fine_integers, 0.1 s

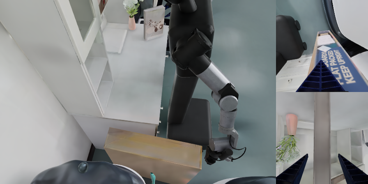R 140 -539 198, 78 47 -42, -51 86 0, 75. L -229 451 -166, 2 1 -100, 16 99 2, 0. Camera 105 837 1069, 12 -56 -82, -99 -15 -4
13993,-53866,19849,-5381,19517,3463,7482,-22907,45075,-16585,2515,31159,234,0

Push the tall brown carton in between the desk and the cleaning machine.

11643,-55464,21096,-5244,19544,3364,7582,-21710,44757,-19695,2349,31183,251,0
